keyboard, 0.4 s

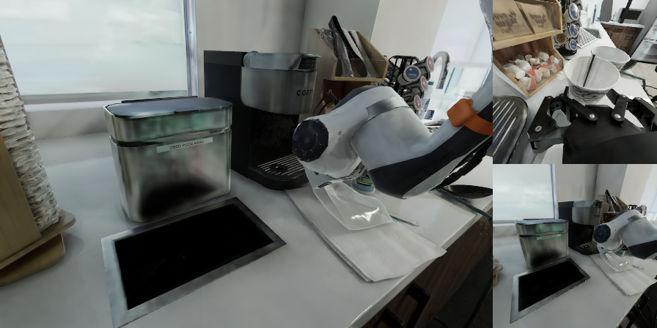R 334 266 563, 67 44 60, 68 -4 -73, 88. Camera 320, 2 42 91, 100 -5 0

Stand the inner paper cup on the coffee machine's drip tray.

> s1
